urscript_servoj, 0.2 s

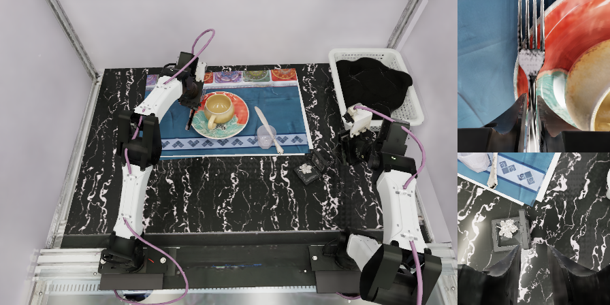R joints -16 57 43 -31 -33 -27, 278 -302 173, 73 35 -59, 43 -90 -1, 26. L joints -16 141 124 -45 0 -1, 539 145 56, 46 -14 -87, -26 -96 1, 9. Camera -196 4 982, 50 2 -87, -1 -100 -3
servoj([-0.2763, 0.9965, 0.7534, -0.5357, -0.5679, -0.4688]) # right
rq_move(176) # right
servoj([-0.2824, 2.4622, 2.1658, -0.7781, 0.0053, -0.0233]) # left
rq_move(229) # left

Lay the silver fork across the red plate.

rq_move(177) # right
servoj([-0.2995, 2.4801, 2.1808, -0.7468, -0.0224, -0.0469]) # left
rq_move(255) # left
